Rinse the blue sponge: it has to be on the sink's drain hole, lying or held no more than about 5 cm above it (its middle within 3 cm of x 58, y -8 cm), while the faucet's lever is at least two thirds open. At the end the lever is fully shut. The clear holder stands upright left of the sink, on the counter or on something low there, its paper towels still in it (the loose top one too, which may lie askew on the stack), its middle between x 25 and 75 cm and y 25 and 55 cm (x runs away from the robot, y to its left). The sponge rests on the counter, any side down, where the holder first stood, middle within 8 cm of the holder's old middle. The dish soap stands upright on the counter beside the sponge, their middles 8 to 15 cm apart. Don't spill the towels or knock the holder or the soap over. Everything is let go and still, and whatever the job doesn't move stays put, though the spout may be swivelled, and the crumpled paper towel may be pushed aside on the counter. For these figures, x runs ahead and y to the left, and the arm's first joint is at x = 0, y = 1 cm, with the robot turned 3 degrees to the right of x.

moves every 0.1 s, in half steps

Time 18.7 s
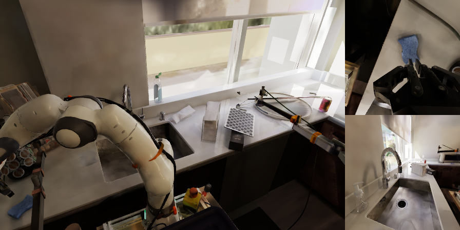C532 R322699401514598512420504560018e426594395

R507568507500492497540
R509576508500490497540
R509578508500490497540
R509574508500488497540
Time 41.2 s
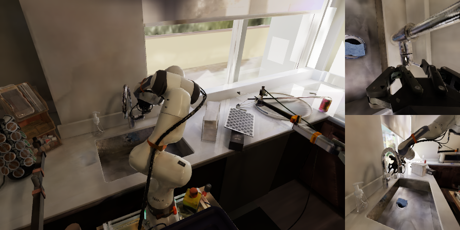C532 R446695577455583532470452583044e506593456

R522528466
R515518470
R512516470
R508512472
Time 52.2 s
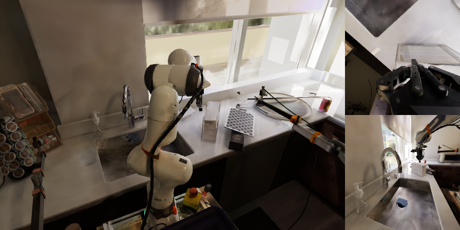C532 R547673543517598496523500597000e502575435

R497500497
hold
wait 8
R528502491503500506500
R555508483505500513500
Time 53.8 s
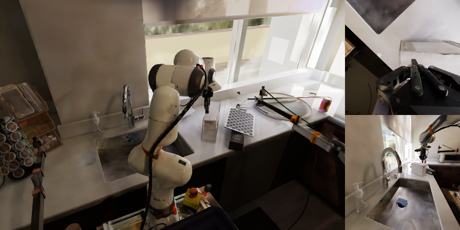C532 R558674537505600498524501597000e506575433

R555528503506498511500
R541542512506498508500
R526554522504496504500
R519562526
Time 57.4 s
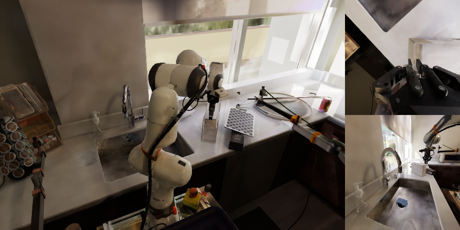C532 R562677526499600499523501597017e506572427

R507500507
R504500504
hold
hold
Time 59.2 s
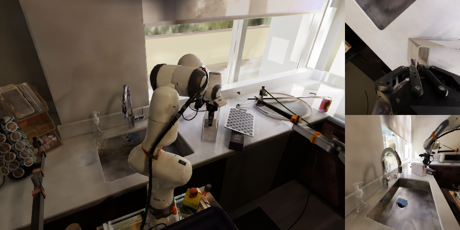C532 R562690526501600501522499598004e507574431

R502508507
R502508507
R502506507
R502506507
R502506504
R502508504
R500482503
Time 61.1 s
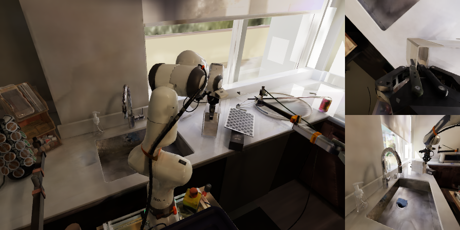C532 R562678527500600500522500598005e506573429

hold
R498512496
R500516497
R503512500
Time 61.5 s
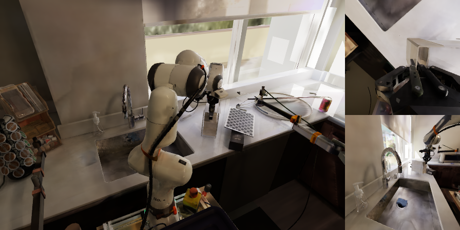C532 R561678526500600499522501598005e506572428

R506504506
R509500508
R507500510
R506500508
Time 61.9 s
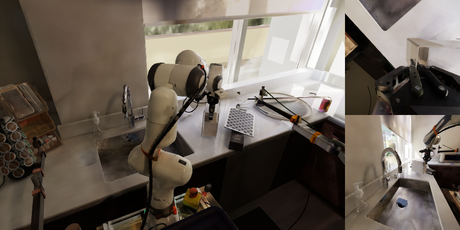C532 R562678526500600500521500598005e506572428

R504500507
R503502506
R502502504
hold
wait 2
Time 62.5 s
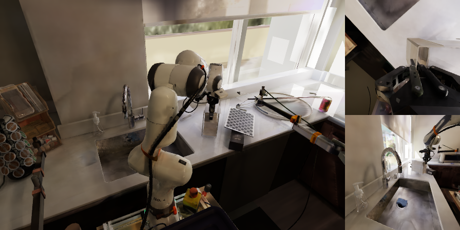C532 R562678527501600500522500598005e506572428

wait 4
R480498481500490500495
R458498460499480501495
R436500439499470501495
R441498440500474503495
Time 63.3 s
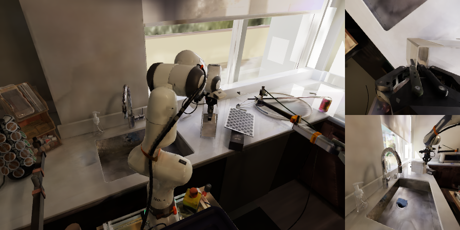C532 R559679525501600499515501599005e504571426

R432494429501470501495
R429490421504466501495
R420490413504462501495
R433492425504470501495
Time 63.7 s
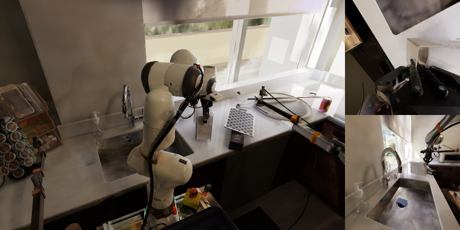C532 R550679518501600499501501600005e501568419

R430492422504470501495
R428492420504468501495
R422494414503462500495
R436494428501470501495
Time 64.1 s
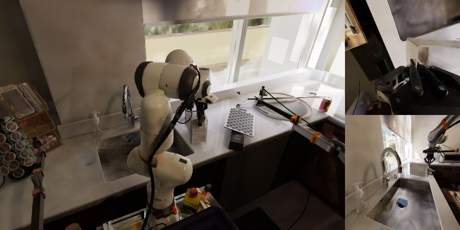C532 R542679509501600499487502599005e497566410

R433492425504470501495
R430492422504468501495
R425492414504462501495
R438492429504470501495
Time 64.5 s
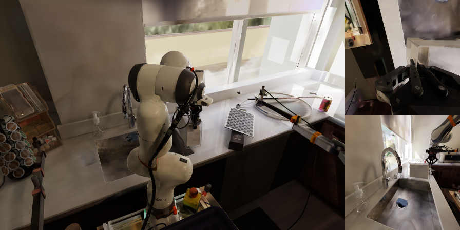C532 R533679502501600498473502596005e494564400

R435492426504470501495
R433492425504468501495
R426492418504462501495
R441492432504470501495
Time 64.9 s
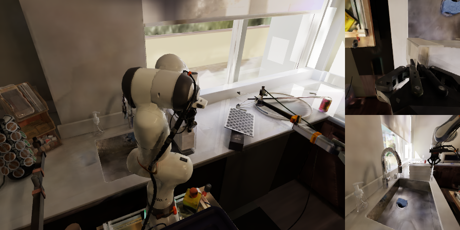C532 R525679494501600498460502592005e492564391

R436492428504470501495
R435492424504468501495
R426492415504464501495
R440492429503470503495
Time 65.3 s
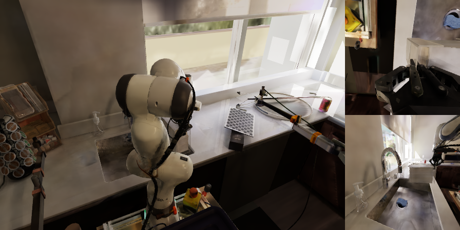C532 R516679487501600499448501585005e490566380

R438492424503470503495
R435492418501468501495
R427492408500464503495
R443492423500470503495
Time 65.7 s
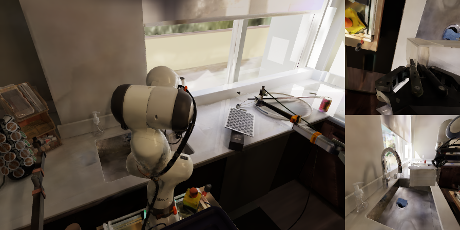C532 R508680479501600500436501577005e490569369

R439490422500470503495
R436490422501468501495
R427492417500464503495
R440494429500470503495
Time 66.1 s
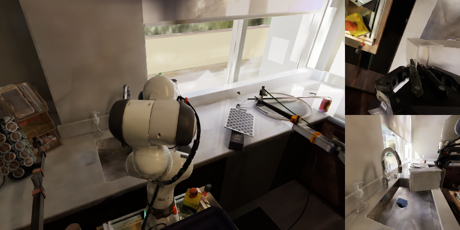C532 R499679471501600500426501567005e491573358

R438494429500470503495
R432494429502470504495
R421494427502466504495
R432494438500472506495
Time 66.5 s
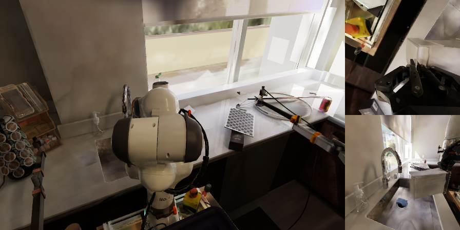C532 R490679464503600500417502556005e495579349

R425494439500472506495
R420494442500472508495
R408494440499470507495
R424496449499476507495
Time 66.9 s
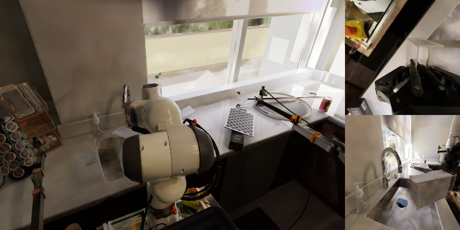C532 R480679459503600501410502544005e501584343

R421496452499478507495
R418496455497480509495
R407496455496478507495
R424496461496482507495
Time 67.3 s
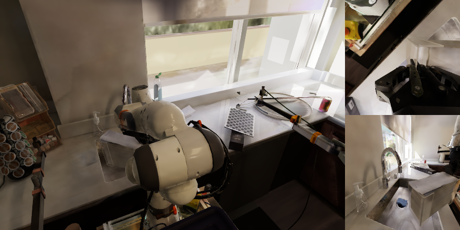C532 R468679455502600503406501533005e507586342

R420496465494484506495
R416496472494484506495
R403496477494484506495
R418494485494488506495
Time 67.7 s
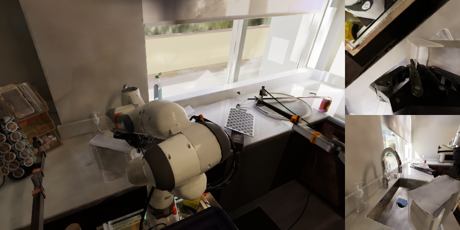C532 R458679451502600503403501524005e512585346

R411494492494488506495
R407494499493488504495
R394494501493488504495
R412494499493492504495
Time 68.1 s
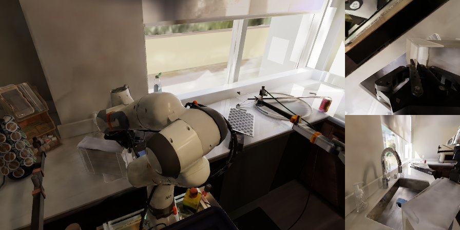C532 R446679451502600504402501517005e511579353

R410496502493492504495
R405496506493492504495
R395496508493490504495
R412496505493494504495
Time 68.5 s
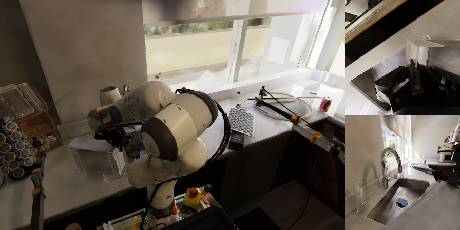C532 R435679452501600504401501512005e507573362

R407498505492494503495
R404498505492492503495
R394498507493492504495
R412498505493494504495
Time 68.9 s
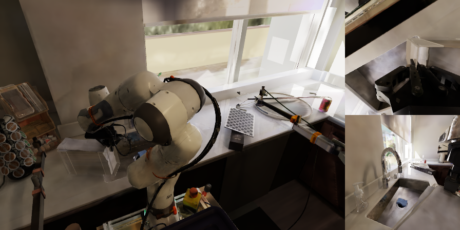C532 R423679453501600504400501507005e501569372

R411500506492494503495
R407500508493492502495
R397500509494490503495
R415500507494492503495
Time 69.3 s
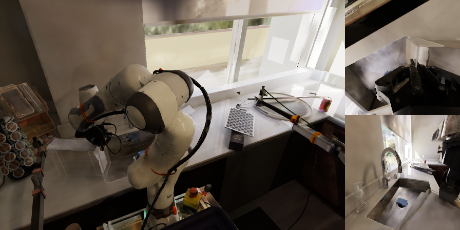C532 R410679454500600502400500502005e494566380

R415502510496492502495
R415504513496492499495
R410504513497490500495
R424504510497492500495
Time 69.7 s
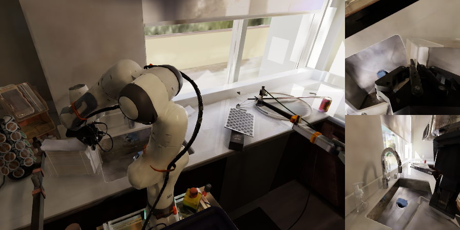C532 R399679456500600502400500497005e487564389

R444520507497496500495
R462534505
R476540505497498500495
R482540502
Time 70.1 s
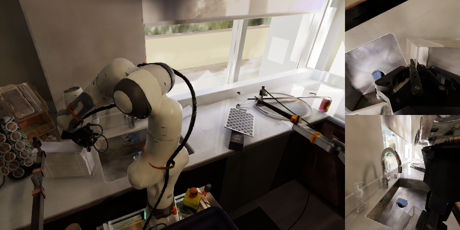C532 R393683457500600501400500495005e482564395

R486532500
R489524500
R491520497
R494516497
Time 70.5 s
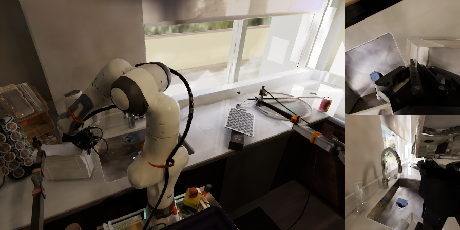C532 R392688457499600501400499495005e480565399

R497516497
R498520496
R503518494
R504516493
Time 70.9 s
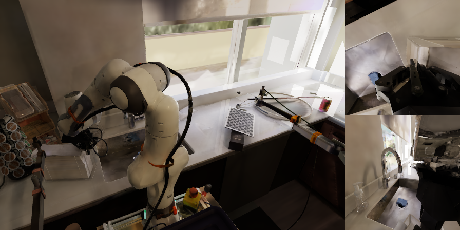C532 R391689458498600501400498495005e479565400

R507514493
R508514491
R508514491
R508514491
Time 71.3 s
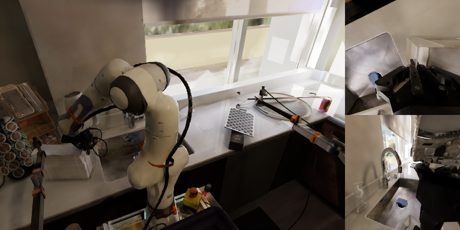C532 R391689458498600501400498495005e479565400

R508512491
R510512493
R508510494
R508508497
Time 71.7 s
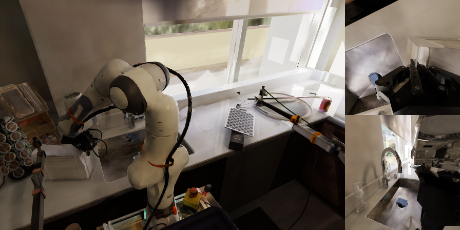C532 R391690457499600501400499495005e478565400

R506504497
R504502498
R504502498
R504502498
R504502498
R504502498
R504502498
R504502498
R504502498
R504502498
R504502498
R504502498499500499514
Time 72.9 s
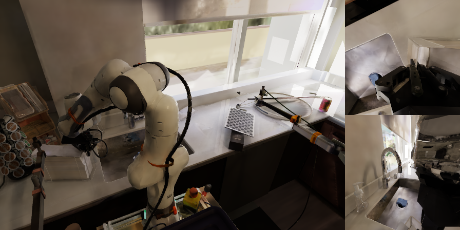C532 R391690457499600501400499495005e478565400

R504502498499500499507
R504502498499500499506
hold
R499494504
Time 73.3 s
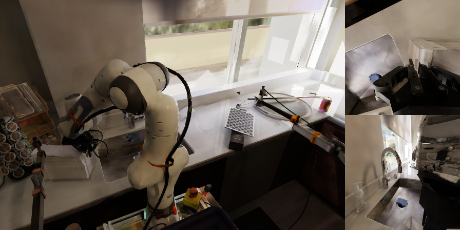C532 R392691456500600500400500495011e478565400

R499494504
R499494504
R497494503
R497494503
R497494503
R499496501
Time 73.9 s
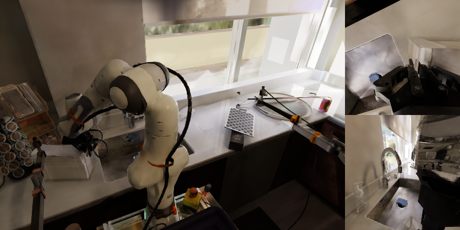C532 R392691457499600500400499495011e479565400

R500468500
R501438499
R504410501
R508394500
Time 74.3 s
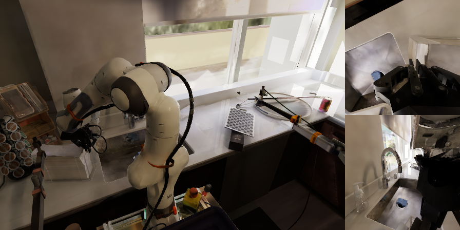C532 R392683458501600501400501495011e481565397

R535420506
R561452511497496503500
R581482517497496503500
R565502507
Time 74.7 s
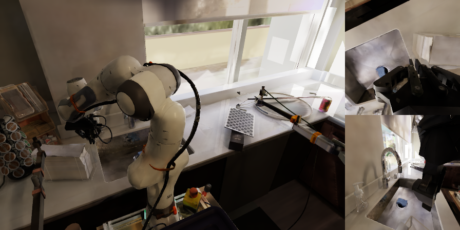C532 R400674462501600502400501495011e487564391

R567518508
R568528513497496503500
R577534521497496503500
R561530520499496504500
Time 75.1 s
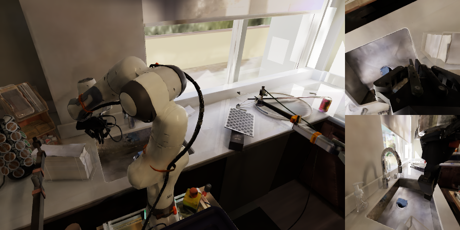C532 R410676465502600499400502493011e490564390

R554542527500496506540
R547554534504496507540
R550566543504496507540
R540558536504496504540
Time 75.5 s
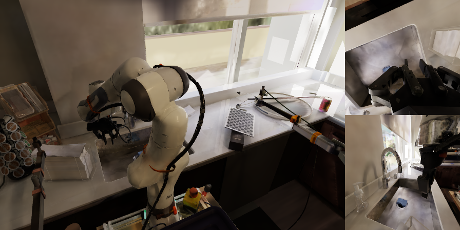C532 R418682470501600499400501492039e490564390

R535566542503496503540
R531574546504496501540
R532586553506494503536
R525576543503496503526
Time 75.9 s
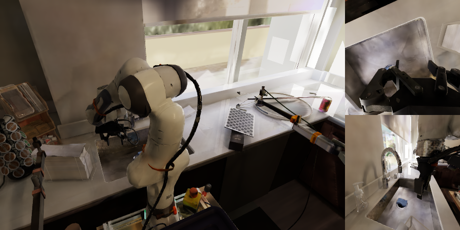C532 R424690475501600500400501491077e488564395

R526578545503496503516
R526580548503494503507
R532586553504494501500
R526574542504496501500
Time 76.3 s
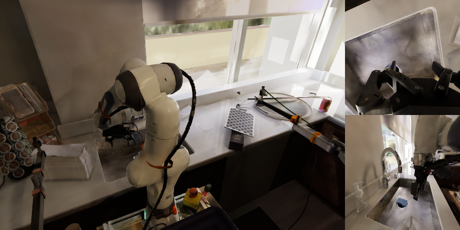C532 R429699482500600500400500490089e485565403

R529576542504496501500
R531578543504494501500
R536584549506494503500
R531572540504496501500
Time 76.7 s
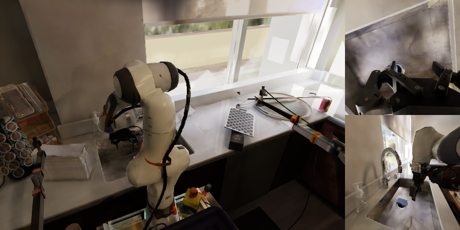C532 R434708487500600501401500489089e481566412

R533576540504496501500
R535578542504494501500
R539584549506494503500
R532572542504494501500
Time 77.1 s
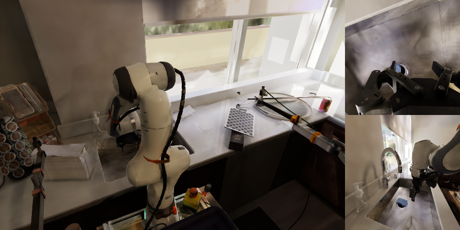C532 R440718492499600501401500488089e479569420

R533574543504494501500
R534576546506494503500
R539582551506494503500
R533572543506496503500
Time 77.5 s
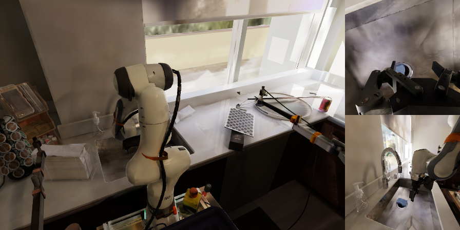C532 R446726497499600503401499486089e476573430

R531576549504496501500
R525578555506496503500
R525582563504496504500
R521572553504496504500
